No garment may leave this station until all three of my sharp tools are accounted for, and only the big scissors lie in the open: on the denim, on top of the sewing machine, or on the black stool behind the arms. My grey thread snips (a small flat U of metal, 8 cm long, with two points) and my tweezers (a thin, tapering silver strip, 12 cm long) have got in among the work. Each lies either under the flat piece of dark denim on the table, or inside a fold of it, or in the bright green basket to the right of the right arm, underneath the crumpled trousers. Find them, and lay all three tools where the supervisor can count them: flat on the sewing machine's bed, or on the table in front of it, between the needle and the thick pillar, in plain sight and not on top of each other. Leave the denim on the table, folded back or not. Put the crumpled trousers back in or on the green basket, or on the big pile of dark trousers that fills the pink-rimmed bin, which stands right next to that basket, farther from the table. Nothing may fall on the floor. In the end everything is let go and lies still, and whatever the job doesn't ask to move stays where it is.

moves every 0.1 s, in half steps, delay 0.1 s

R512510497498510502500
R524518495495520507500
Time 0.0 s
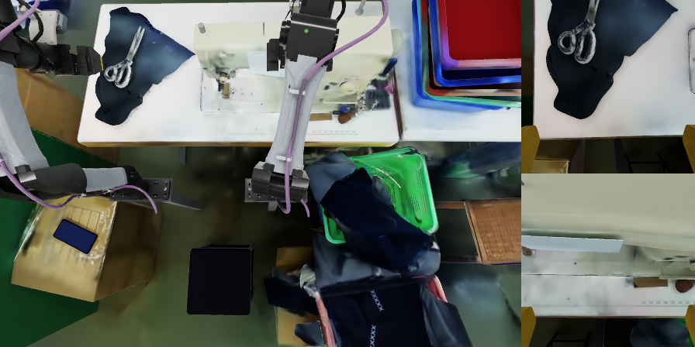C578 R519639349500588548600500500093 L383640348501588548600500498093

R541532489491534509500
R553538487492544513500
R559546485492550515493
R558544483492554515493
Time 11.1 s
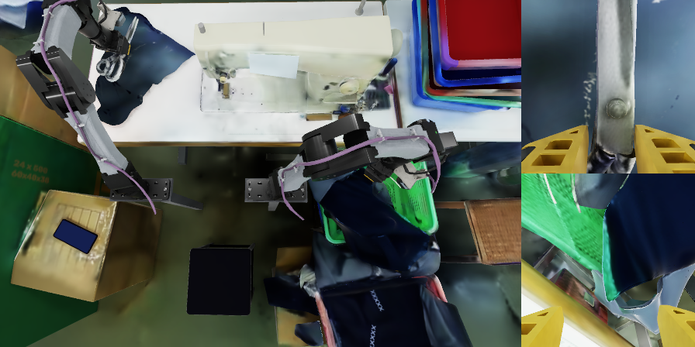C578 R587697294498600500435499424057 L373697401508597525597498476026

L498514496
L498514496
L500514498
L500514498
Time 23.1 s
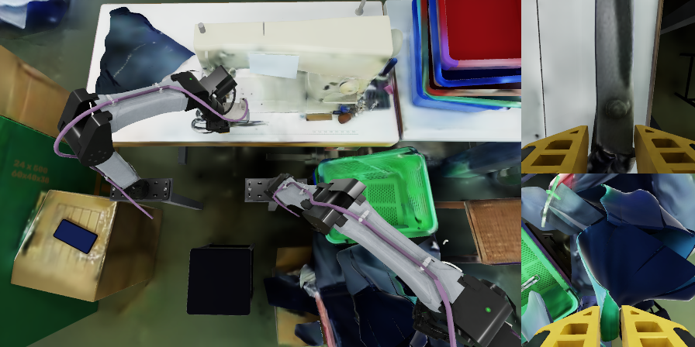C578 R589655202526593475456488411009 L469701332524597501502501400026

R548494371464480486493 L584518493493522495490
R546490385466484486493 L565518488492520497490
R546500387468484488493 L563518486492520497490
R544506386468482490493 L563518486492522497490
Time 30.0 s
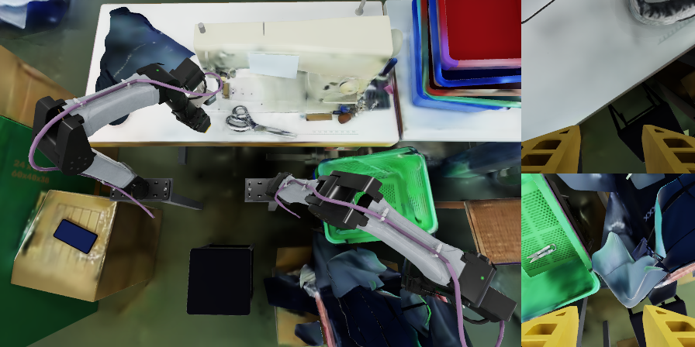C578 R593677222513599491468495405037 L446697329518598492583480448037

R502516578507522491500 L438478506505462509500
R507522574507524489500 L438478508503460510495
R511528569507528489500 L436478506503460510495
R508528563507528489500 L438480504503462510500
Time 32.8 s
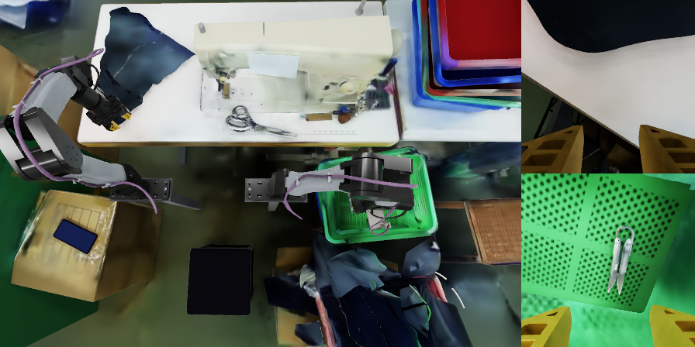C578 R595750269515599499405514473046 L378701334510599496569496573033

R493572525510514501500 L409490528508468519500
R497560523510512499500 L418490524506472519500
R501550520508510499500 L426490521506474517500
R503540520508506499500 L434488520504478518500
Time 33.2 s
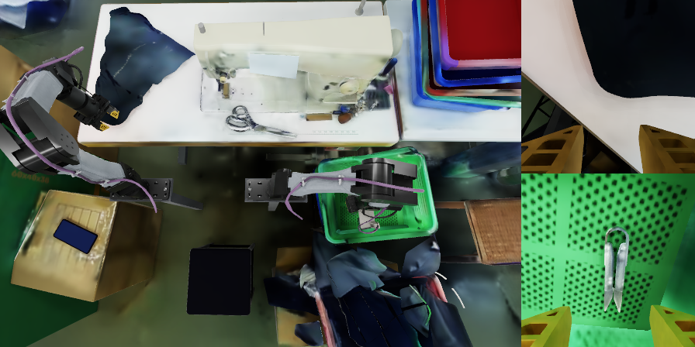C578 R593762270514599500403514482046 L367703336508600498556497583033

R506530519508504499500 L442486519504482518500
R508524519508502499500 L448484519504484516500
R506520519506502499500 L454484516504486516500
R502520518506502501500 L455484514504488516500
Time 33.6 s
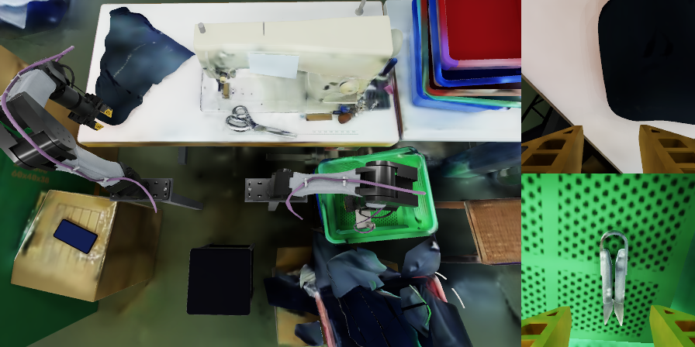C578 R593767270516599501402516487046 L362703337507600498549498587033

R498522518506500501500 L457484513504488516500
R498522518506500503500 L457484513504488516500
R498522518506500503500 L456484516504488516500
R498516518506500503500 L462484515504490516500
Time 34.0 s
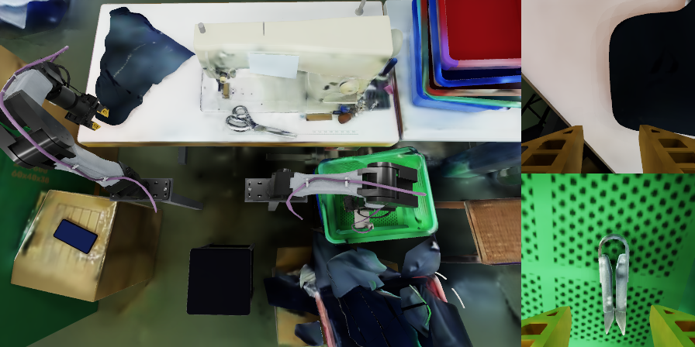C578 R593770270516599501402516489046 L359704337507600499545498589033

R498510518506498503500 L466484514504492516500
R496506519506496503500 L471482512502494516500
R496504519506496503500 L473482511502496514500
R494504519506496503500 L473482511502496514500
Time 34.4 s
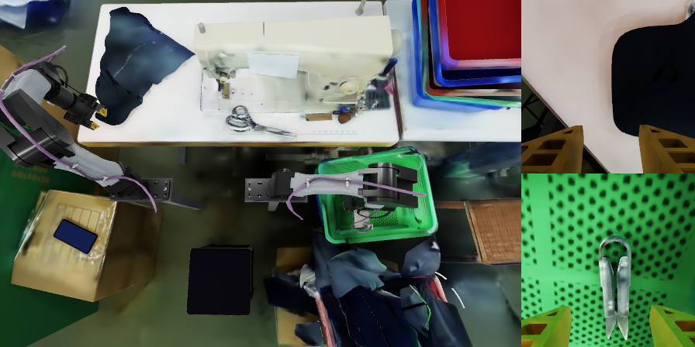C578 R594771271517599501402517490046 L358704338506600499543498590033

R494504519504496503500 L473482509502496514500
R494504517504496503500 L479486507502496512500
R494504513 L486490504501498508500
R495502507 L492494501
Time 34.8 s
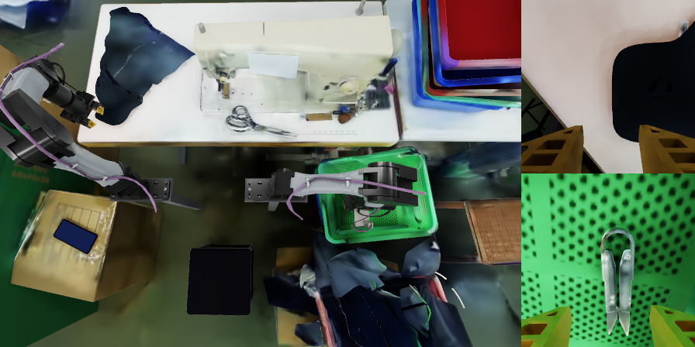C578 R594771272517599503402517489046 L355702339502600500542500591033

R496502501 L496494502
L498496502
L498496502
R496500499 L500496502
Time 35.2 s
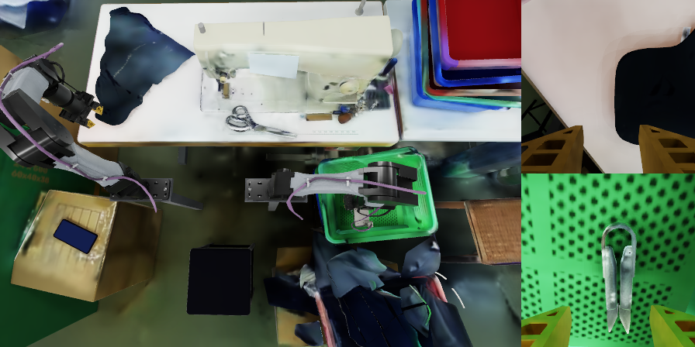C578 R594771273517599504402517489046 L354702339501600499541500591033

R496500499 L500496502
R496500499 L500496502
R496500499 L500496502
R496500499 L500496502
R496500499 L500496502
L500496502
L500496502
L500496502
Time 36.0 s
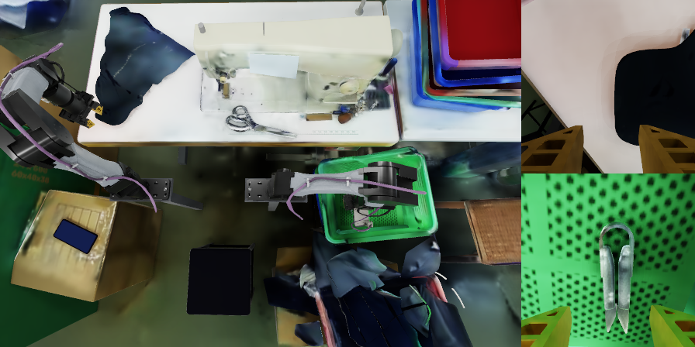C578 R594771273516599504402516489046 L354702339500600500541500591033

hold
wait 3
L504506498
L505512495
L507514493
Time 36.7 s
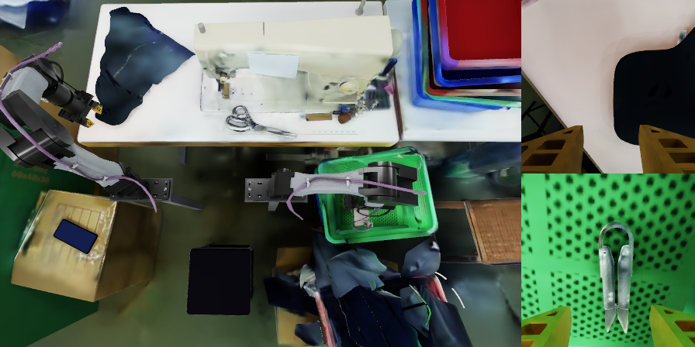C578 R594771273516599504402516489046 L354702339500600500541500591033

L509520489
L512526484
L514528482495500495500
L512530484
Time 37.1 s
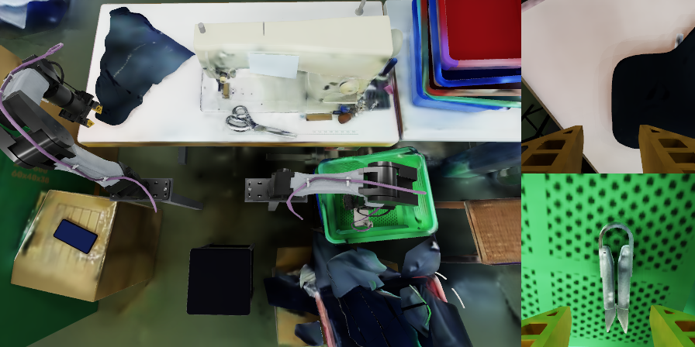C578 R594771273516599504402516489046 L354702339499600502541499591033

L510532485
L512532486
L512534486495502495500
L513536488495502495500
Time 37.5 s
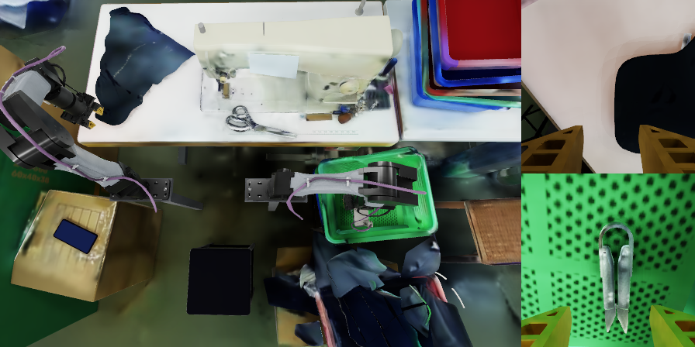C578 R594771273516599504402516489046 L354704339499600502541499591033

L512536486495502495500
L514538486495502495500
L514540486495502495500
L512540486493502493500
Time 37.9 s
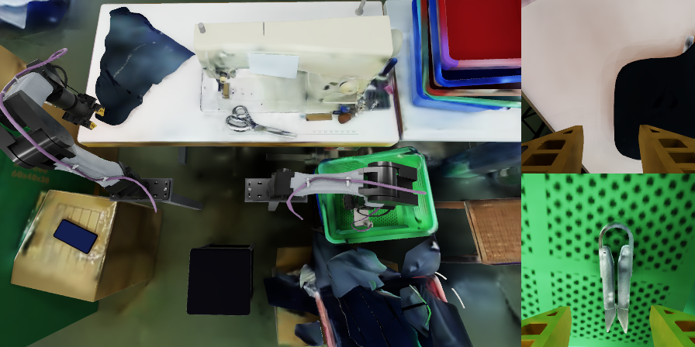C578 R594771273516599504402516489046 L354706339498600503541498591033

L512540486493502493500
L512542486493502493500
L514546484491502493500
L516548482491502491500
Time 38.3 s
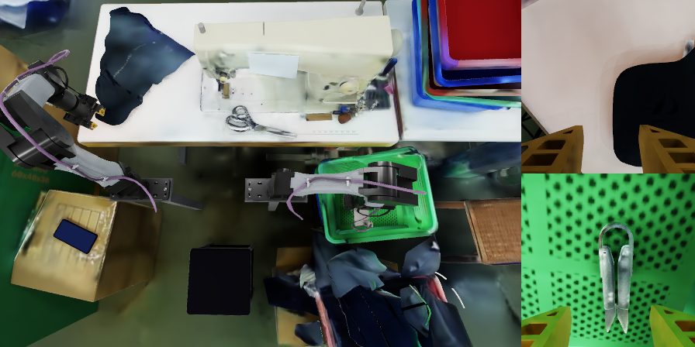C578 R594771273516599504402516489046 L353707339497600505541497591033

L516550482491502491500
L516552482489502491500
L516552482489502491500
L516550482489502491500
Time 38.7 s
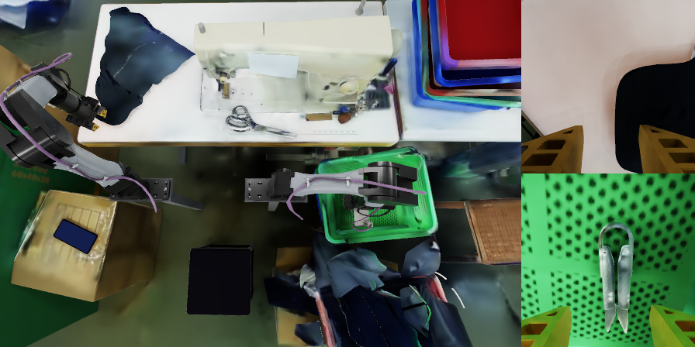C578 R594771273516599504402516489046 L354709339497600504541497591033

L518550482491502491500
L518550482491502491500
L518550482491502491500
L518552480489502491500
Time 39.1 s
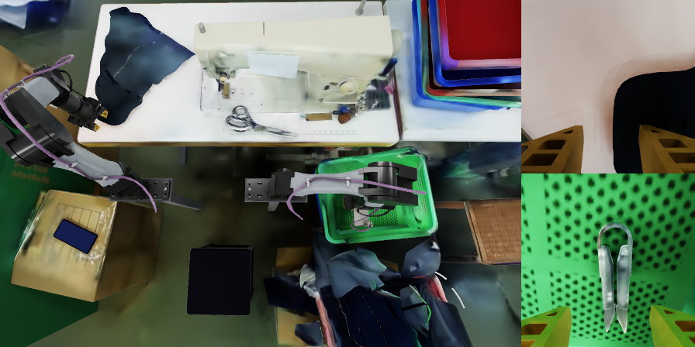C578 R593771273516599504402516489046 L353711340497600505541497591033

L520552479489502491500
L519554477489502489500
L519554477489502489500
L500500500500500500500
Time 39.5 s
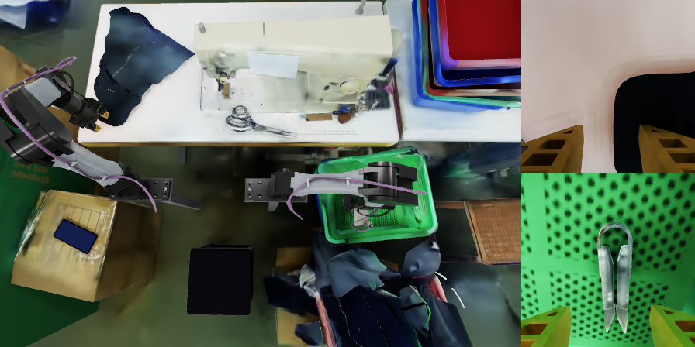C578 R593771273516599504402516489046 L353713340497600505541497591033

hold
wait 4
L500504500500500500467
L500504500500500500467
L501504496498500498488
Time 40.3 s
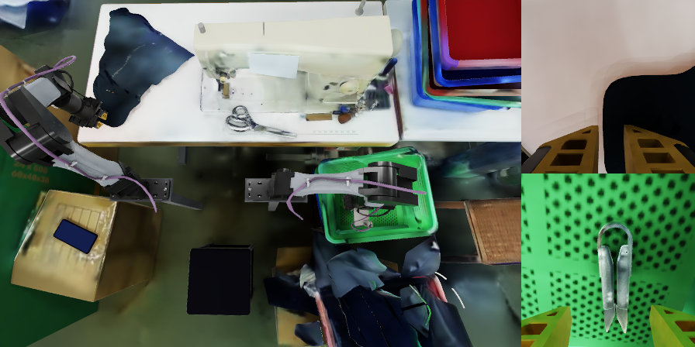C578 R593771273516599504402516489046 L353713341496600507541495591011

L503504496498500498492
L503504496498500498492
L503504496498500498492
L503492496
L503480496
L504458499
L506436503
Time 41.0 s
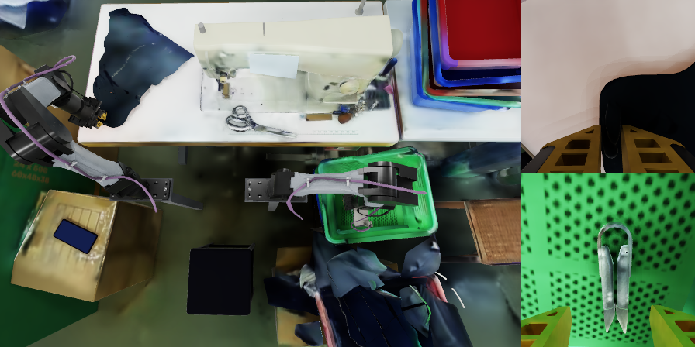C578 R593771273516599504402516489046 L353712341496600506541496591009

L506444503
L506462501
L506482499
L506488499
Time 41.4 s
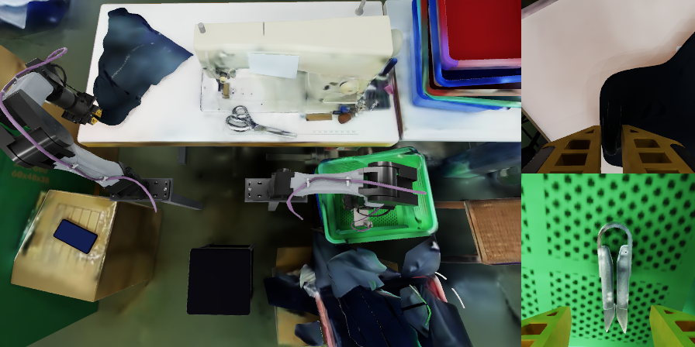C578 R593771273516599504402516489046 L352706341497600506541496591009

L504488499
L504488499
L504490499
L504492501
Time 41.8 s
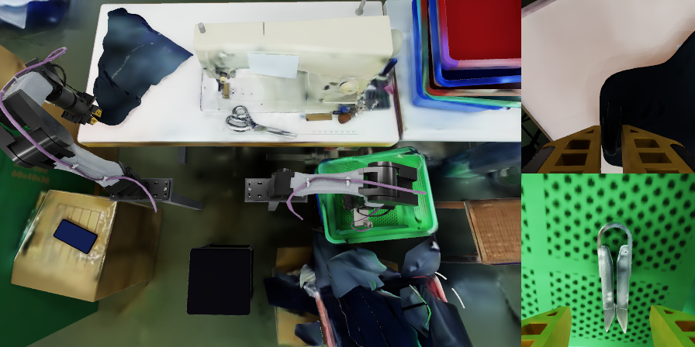C578 R593771273516599504402516489046 L353705341497600505541496591009

L502494502
hold
hold
hold
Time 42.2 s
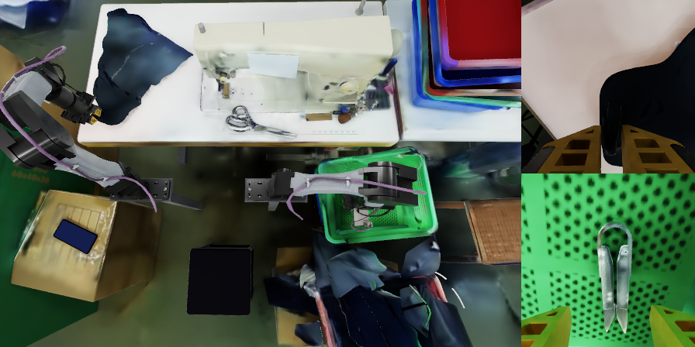C578 R593771273516599504402516489046 L353704340497600505541496591009

hold
R500506502
R498512502
R498514502
R496520502
R496526502
R496528502
R501528504
R508526503
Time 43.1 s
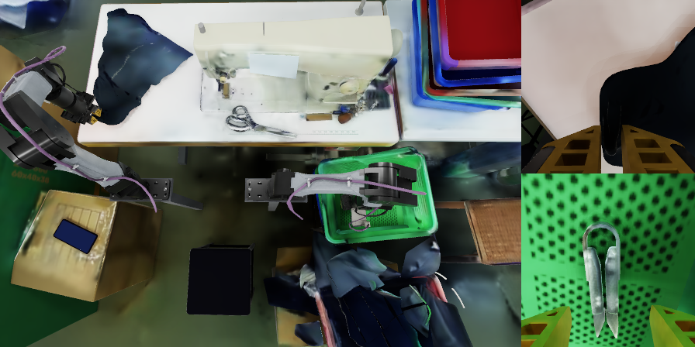C578 R591774273514599504402514489046 L353704341497600505541497591009

R512524502
R516524502
R518524502
R518524502
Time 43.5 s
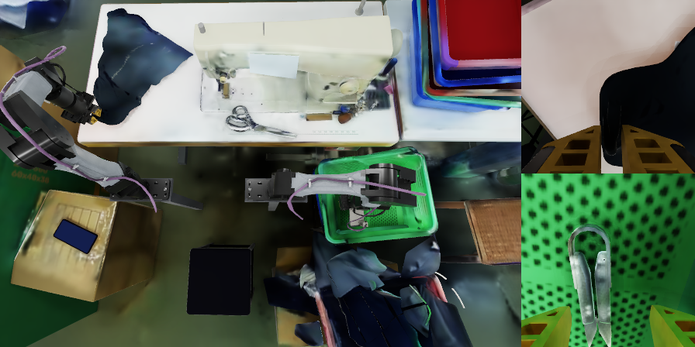C578 R590777273513599504402513489046 L353704341497600505541497591009

R516524502
R516522502
R516522502
R516524502
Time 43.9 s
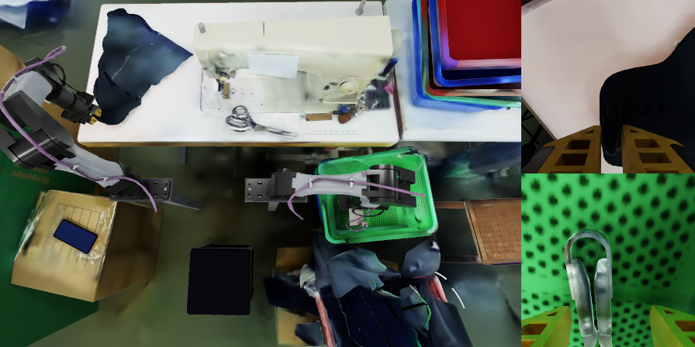C578 R591779273513599504402514489046 L353704341497600505541497591009

R516524502
R516524502
R516524502
R500500500500500500500
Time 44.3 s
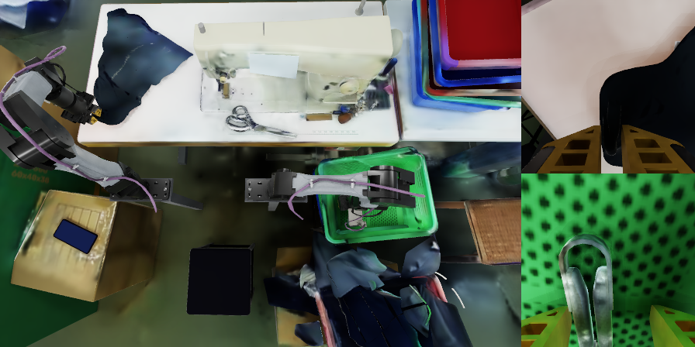C578 R591781273514599504402514489046 L353704341497600505541497591009

R500500500
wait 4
R502500500500500498460
R502500500500500498460
R500502500500500500475
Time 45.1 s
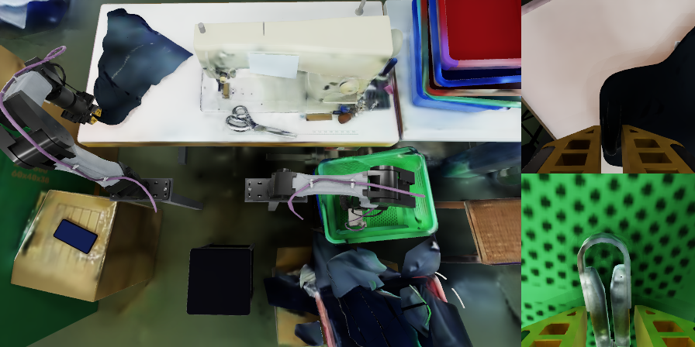C578 R591781273514599504402514489025 L353704341497600505541497591009

R502502500500500500478
R502500500500500500478
R502502500500500500478
R500488500
R500476500
R496450499
R500422498
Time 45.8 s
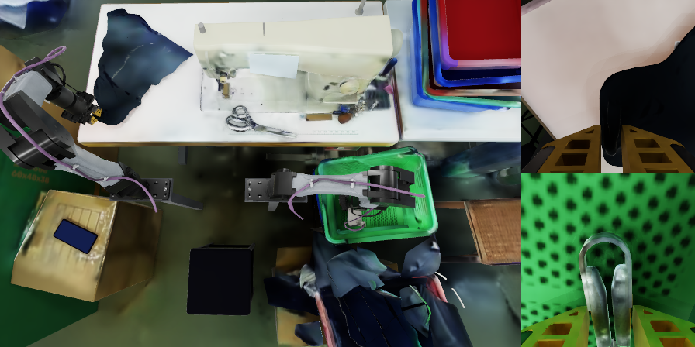C578 R589781273512599504401513489024 L353704341497600505541497591009

R512406498
R520408497499500494490
R510440499
R498470498
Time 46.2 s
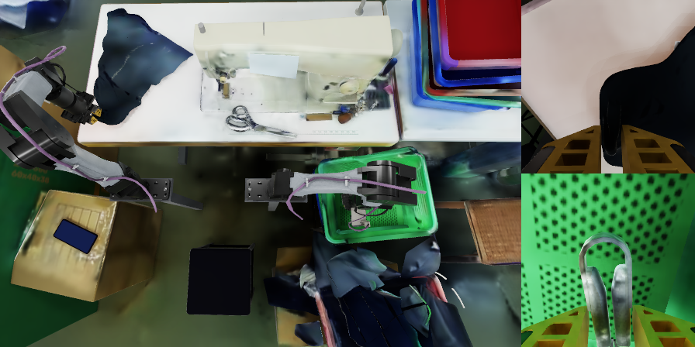C578 R591769273515599504402516489024 L353704341497600505541497591009

R490488499
R492492501
R496490501
R500490500
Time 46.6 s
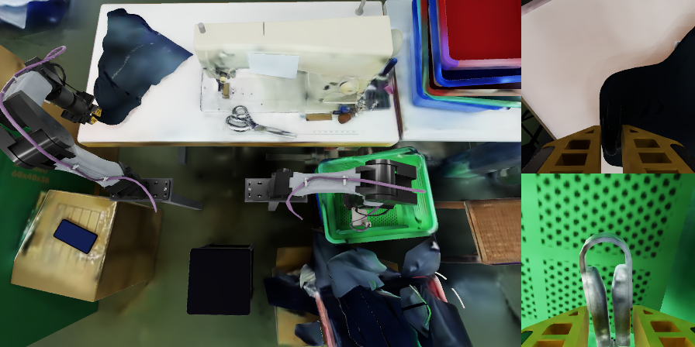C578 R590767273514599504402514489024 L353704341497600505541497591009

R502490500
R506490499
R508490499
R506494499
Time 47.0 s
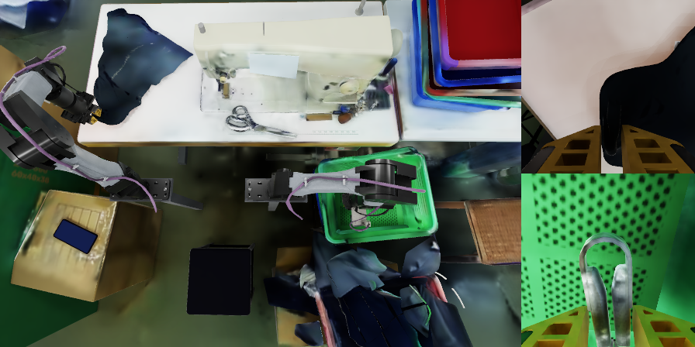C578 R590767273513599504402513489023 L353704341497600505541497591009

hold
hold
hold
R500474500502492500490
R502446498504484501490
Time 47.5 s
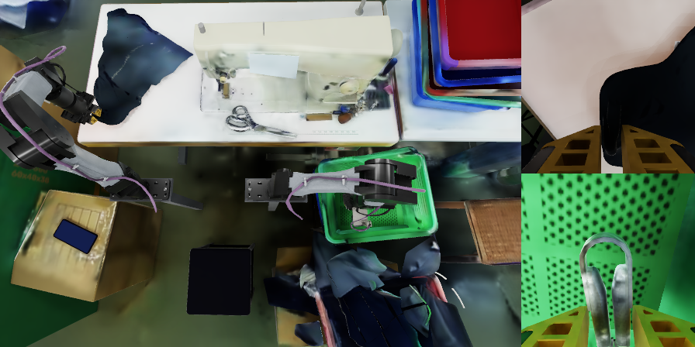C578 R590766273514599504402514489023 L353704341497600505541497591009

R506420499506476499490 L504486503
R512408498506472499490 L509472507
R502410498506470503490 L511460511
R488446500505476507490 L511470507
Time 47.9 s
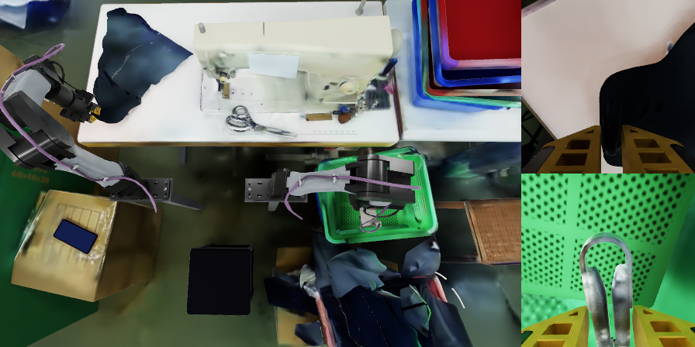C578 R593753273516598507404517479023 L353702342497600506541496591009

R484434514507470507490 L515456508
R485410526511462505490 L522440511
R484382546512454500490 L527420525
R484370565513450494490 L532412526
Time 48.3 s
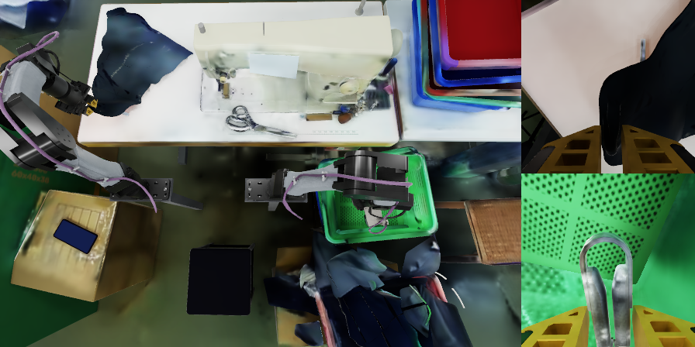C578 R591741275512599511407516467023 L355694346496600507542495591009

R470382580514450496490 L534416528498498498492
R454396595514450500490 L534426528498498496492
R446418585512456502490 L532448526496496497492
R445432574511462505490 L528464527496496497492
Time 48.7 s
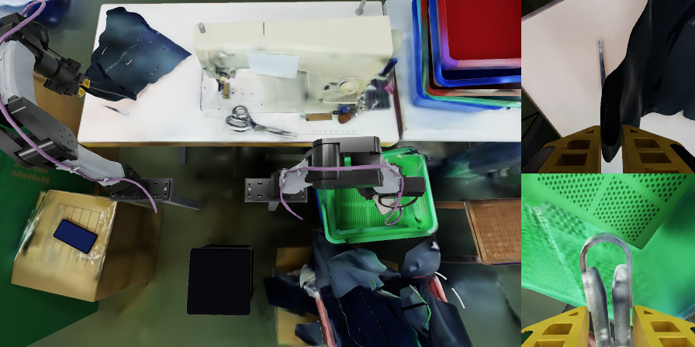C578 R588720286515597519418523447023 L360677354494599514543490590009

R446442563511466505490 L526480531496496497492
R457466546507476507490 L517498520493496495492
R457464546509476505490 L515500526496498497492
R458460550508474503490 L516498534498498498492
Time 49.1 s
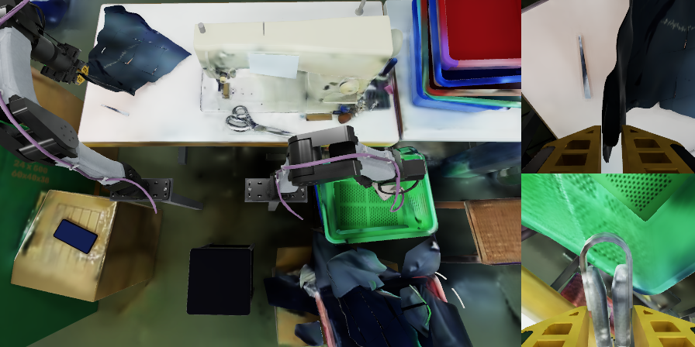C578 R582710294512596525427525437023 L364669359494598517541487590009

R453446558510470499490 L520492550502500498492
R466458547508476499490 L515498540
R462462547508476499490 L513502543500500500492
R456466552508474499490 L516506546502500500492
